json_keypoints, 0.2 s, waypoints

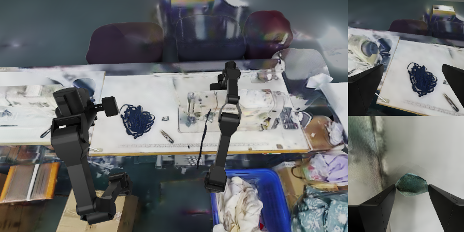R 508 -324 42, 19 -3 -98, 98 -3 19, 45. L 244 254 405, 79 15 -59, 19 -98 0, 86. Camera -118 -40 973, 47 1 -88, -2 -100 -2
{"right": {"points": [485.6, -320.7, 160.2, 476.2, -323.1, 36.3, 540.1, -324.9, 48.6]}, "left": {"points": [149.1, 235.7, 475.5, 254.3, 201.9, 404.8, 234.2, 305.9, 404.5]}}

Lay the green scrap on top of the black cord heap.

{"right": {"points": [490.8, -313.3, 176.4, 519.0, -313.3, 59.3, 537.8, -315.8, 65.5]}, "left": {"points": [149.6, 235.5, 475.3, 254.7, 201.7, 404.5, 234.5, 305.8, 404.2]}}
